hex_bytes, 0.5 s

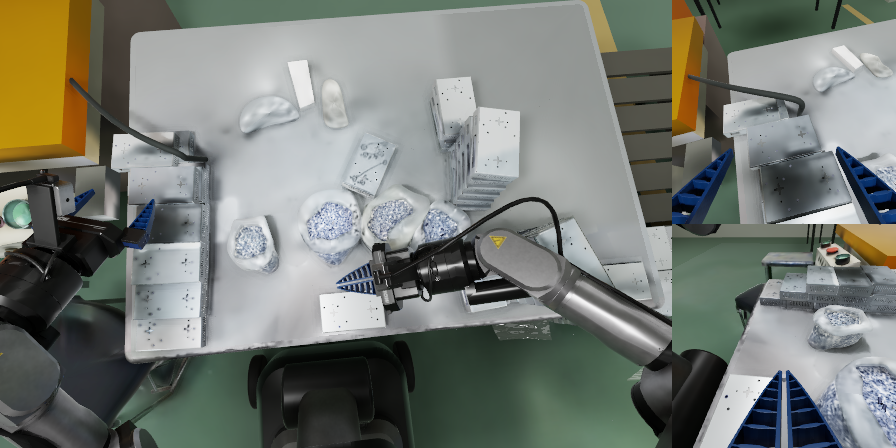R 21 642 -1, -89 43 -17, -20 -1 98, 4. L -362 549 138, 12 59 80, 99 2 -16, 101. Camera 754, 1 98 18, 100 -1 0

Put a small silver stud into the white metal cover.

6905FF6215337A4966FFF800800800800800800000
